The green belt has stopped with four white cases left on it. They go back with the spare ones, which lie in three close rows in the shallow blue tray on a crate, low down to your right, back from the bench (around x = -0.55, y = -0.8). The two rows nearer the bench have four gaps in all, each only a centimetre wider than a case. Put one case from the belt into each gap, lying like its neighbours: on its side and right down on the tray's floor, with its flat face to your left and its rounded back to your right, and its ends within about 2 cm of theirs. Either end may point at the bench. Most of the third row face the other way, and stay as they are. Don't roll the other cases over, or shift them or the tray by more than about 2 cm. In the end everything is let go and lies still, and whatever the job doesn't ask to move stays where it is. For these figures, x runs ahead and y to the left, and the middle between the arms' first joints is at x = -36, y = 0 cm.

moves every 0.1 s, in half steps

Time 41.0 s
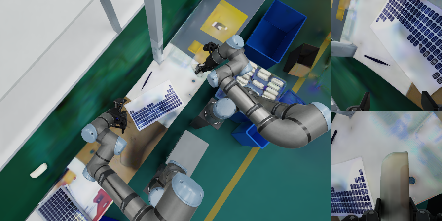C581 R555780354457589483587546519039 L439765296531578554487560421072

R729544564470576470490 L294492356453464507500
R728552560471576471490 L293494357454464509500
R729562554473578470490 L293500357454462509500
R728570550474578472490 L291504358456462510500
R725580542475578473490 L291510358457460512500
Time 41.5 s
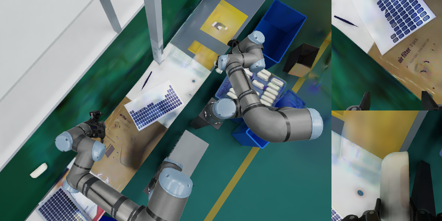C581 R589788363465593486592531476039 L409765275518591538501539408072

R723590539477580472490 L291514358458460514500
R721600533478580474490 L291518358459460515500
R717608528481580474490 L292522360460458517500
R714618521481580474490 L291528361461458519500
R711624516484582475490 L291530361463458520500
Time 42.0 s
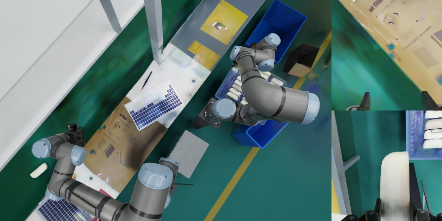C581 R622803369473596489577515438039 L377768255504598520519519404072

R706634509484582475490 L289536362464456522500
R700640504485582476490 L290540364465456523500
R696646499488584477490 L290544364465456526500
R692652495488584477490 L293548365465456526500
R687656491491584477490 L293552365467458529500
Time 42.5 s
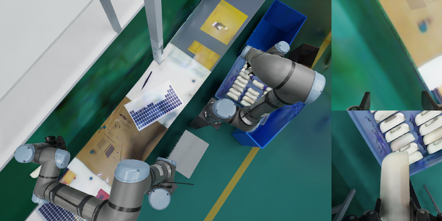C581 R652823370481598492545502411039 L346775235490599501539505408072

R684660491492584479490 L294556366470458530500
R680664488493584478490 L297564367471458531500
R679666490495584479490 L298570368472458533500
R675670488496584481490 L322580383474460532500
R670674488497584480490 L344590396477464529500
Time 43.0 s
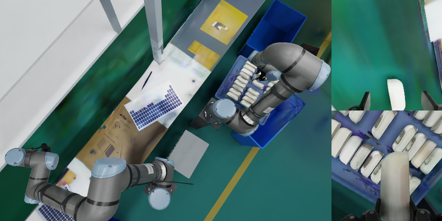C581 R679847370489599495502496400039 L317785216476595482558499418072

R660682488499584481490 L391590426482470526500
R652688490501584482490 L430588452485478521500
R617686490503578483490 L461564474491484514500
R586682491502572486490 L479542485494490509500
R552656494502560489490 L492524493496494505500
